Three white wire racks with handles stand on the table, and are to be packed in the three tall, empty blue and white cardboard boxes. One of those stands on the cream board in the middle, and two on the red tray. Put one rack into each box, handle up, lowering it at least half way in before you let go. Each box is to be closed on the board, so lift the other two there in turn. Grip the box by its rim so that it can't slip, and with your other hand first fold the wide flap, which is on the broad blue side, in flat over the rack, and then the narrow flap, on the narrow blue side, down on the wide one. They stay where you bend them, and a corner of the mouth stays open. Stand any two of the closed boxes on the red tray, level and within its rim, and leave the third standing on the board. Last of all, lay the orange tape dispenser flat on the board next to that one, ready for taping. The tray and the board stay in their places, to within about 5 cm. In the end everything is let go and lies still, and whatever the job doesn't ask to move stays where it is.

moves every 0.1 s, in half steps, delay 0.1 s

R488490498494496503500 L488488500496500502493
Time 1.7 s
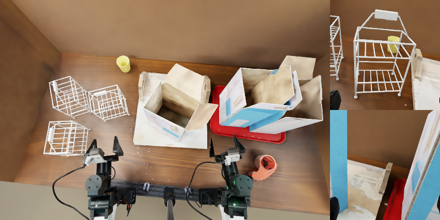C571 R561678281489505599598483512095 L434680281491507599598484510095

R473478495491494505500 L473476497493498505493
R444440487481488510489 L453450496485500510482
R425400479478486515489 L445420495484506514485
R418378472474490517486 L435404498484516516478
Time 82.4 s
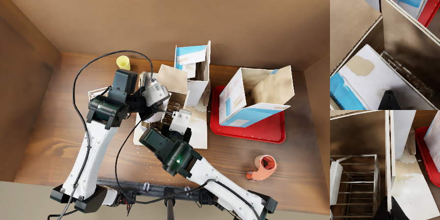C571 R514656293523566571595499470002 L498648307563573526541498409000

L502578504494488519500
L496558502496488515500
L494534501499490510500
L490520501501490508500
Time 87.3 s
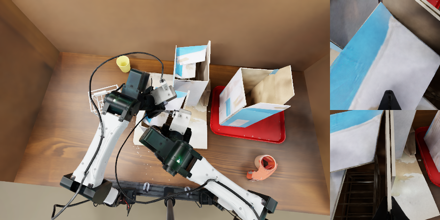C571 R514656293523566571595499470002 L501655311561576524539498408000

L444466491502484504500
L428438485506482497500
R509460507513506504499 L417410484511480491500
R516420514525512509499 L418386486518480486500
R517410510521512507499 L420374490523484477514
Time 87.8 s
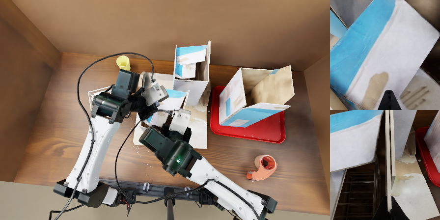C571 R514656293523567571596498471002 L492651309558577525545495411000

R517406508519512510499 L419376496525486473509
R509418511518512514499 L412400507525488471518
R505432511518512516499 L409424515525490471511
R507442511520514518499 L415450517523494475516
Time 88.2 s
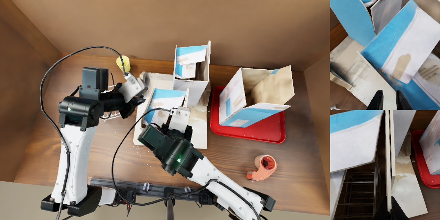C571 R514650292524569568596492474002 L478638311564568537553496416018

R512450513522516515499 L423470512520496479510
R514450512524516515499 L446484503514500486508
R516446514526516515499 L463486497513502490500
R518444514526518515499 L483482492511502493500
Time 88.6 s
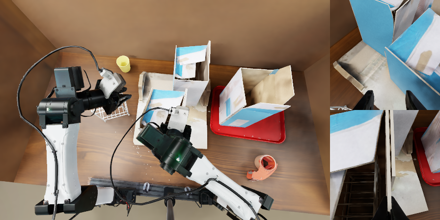C571 R513650292523570567597492475002 L466636315568559544557496418033

R518448512526516515499 L489480491509502495500
R520456512524516511499 L491478489510500497500
R519466508519512508499 L489480491510498499500
R519472504513510504499 L489480491508498499500
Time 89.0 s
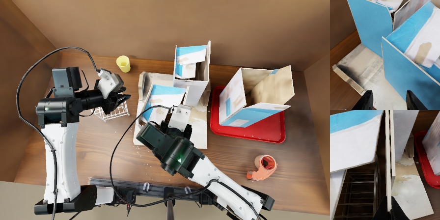C571 R513647294523567570596497471002 L466636315570557543555496416033

R514478500511506505499 L489480489508496499500
R508484501506504503499 L491482491506498499500
R504492500 L495486493
L498496498
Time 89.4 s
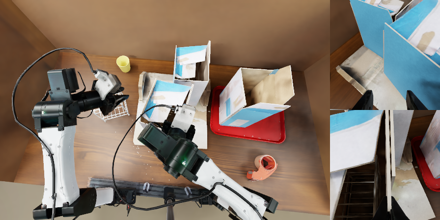C571 R515644294524564573595501468002 L464634314570555546556498417033

R498504500
R498504500
R506502497498496498499 L487506506502498500500
R513498492496496499499 L475510509502498498500
R534492482492490499499 L444528519505496493510
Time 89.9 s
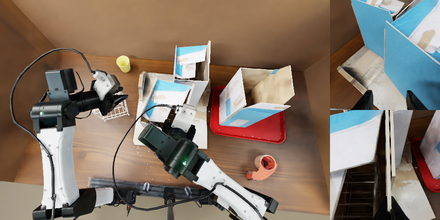C571 R516643294524563573594501467002 L463634314570555546556499417033

R551488471490486499499 L421540528509496489510
R577486456486480498499 L398556535510494485514
R590490448483476496499 L390560538514496480510
R596496444481472496499 L388572538513498478507
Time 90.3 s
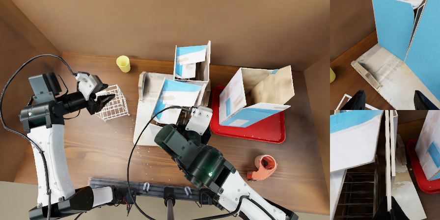C571 R527636290520564574595505470002 L447638318568548555562501422050

R593502440479468497499 L386582540513498476500
R585508439479466497499 L399578533513500478500
R575514438478464499499 L411572527513500478500
R563520442478464501499 L432560521512502480500
